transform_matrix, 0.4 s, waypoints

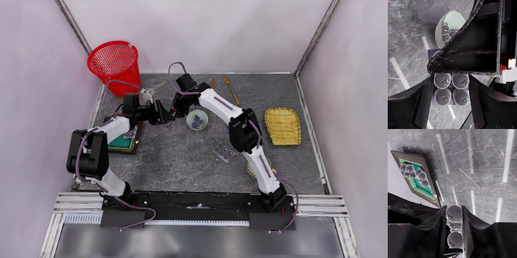R 388 124 111, 18 59 -79, -16 -77 -62, 22. L 356 129 124, 44 -77 -46, -25 -59 77, 50. Camera -170 -23 956, 49 4 -87, 2 -100 -4
right matrix: 0.971 -0.157 0.177 0.388 -0.233 -0.771 0.593 0.124 0.044 -0.617 -0.786 0.111; gripper: 0.022
left matrix: 0.865 -0.246 0.438 0.356 0.223 -0.594 -0.773 0.129 0.450 0.766 -0.458 0.124; gripper: 0.050

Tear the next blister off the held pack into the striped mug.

right matrix: 0.977 -0.103 0.187 0.402 -0.191 -0.812 0.552 0.057 0.095 -0.575 -0.813 0.113; gripper: 0.018
left matrix: 0.876 -0.206 0.436 0.349 0.218 -0.638 -0.739 0.159 0.430 0.742 -0.514 0.115; gripper: 0.043
